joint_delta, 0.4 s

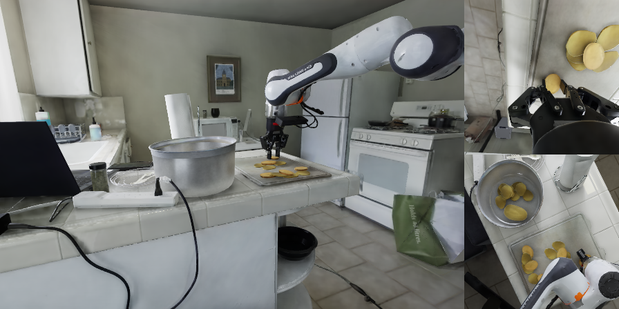R joints -11 48 0 -63 0 115 5, 772 -148 21, 7 -1 -100, 28 96 1, 42. Camera 219 692 243, 67 -71 -21, -73 -68 -3

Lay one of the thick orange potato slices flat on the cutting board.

R500502500502500500500492
